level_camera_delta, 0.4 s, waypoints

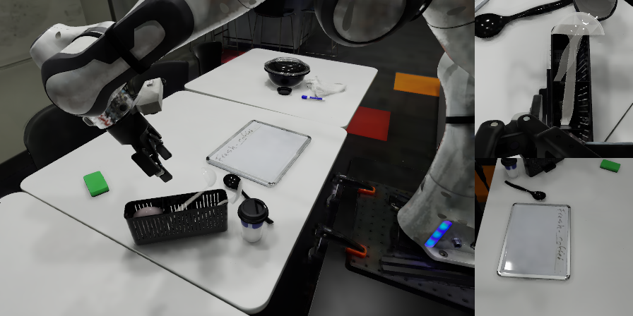R -162 427 551, 49 87 7, 19 -3 -98, 85. Camera 655, 0 59 81, 100 0 0

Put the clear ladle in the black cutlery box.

R494487501503500500502
